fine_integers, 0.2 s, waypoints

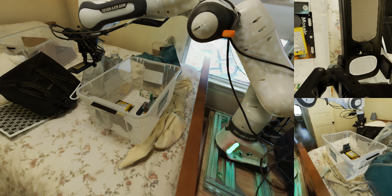R 810 39 320, 20 1 -98, 98 -1 20, 61. Camera 233 568 670, 31 -73 -62, -90 -44 7
81012,3869,31981,21248,21124,2285,6094

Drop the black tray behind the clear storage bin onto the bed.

84961,5126,28604,20857,20789,2754,2136
